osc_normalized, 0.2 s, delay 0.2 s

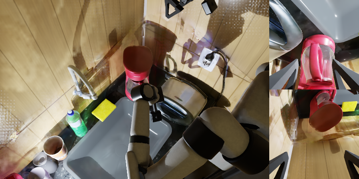R 395 -145 627, 31 4 -95, 0 100 4, 89. L 370 19 253, 33 -25 -91, 62 79 0, 53. Camera 114 440 1064, 35 -43 -83, -78 -62 0

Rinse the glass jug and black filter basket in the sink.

[0.000, 0.000, 0.000, 0.000, 0.000, 0.000, -0.98, 0.079, -0.055, -0.068, 0.000, 0.000, 0.000, -0.18]
